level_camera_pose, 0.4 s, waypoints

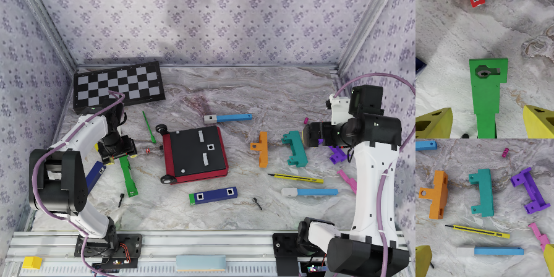R 331 694 412, -1 88 47, 100 0 3, 93. L -292 889 442, 0 100 1, 93 0 36, 56. Camera 953, 0 86 50, 100 0 0
R583673353499588547600500503093 L427722361500600501593500536056

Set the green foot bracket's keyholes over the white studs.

L427733359500600501594500535055
